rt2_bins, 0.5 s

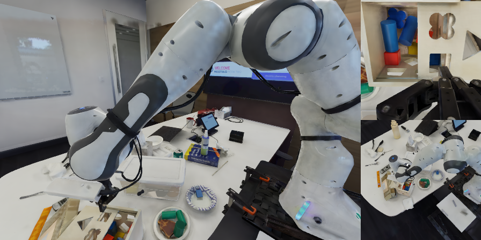R 513 441 176, 0 -1 -100, 84 54 0, 0. Camera 85 557 621, 61 -72 -32, -76 -65 3

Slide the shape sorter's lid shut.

0 128 128 128 128 128 128 255
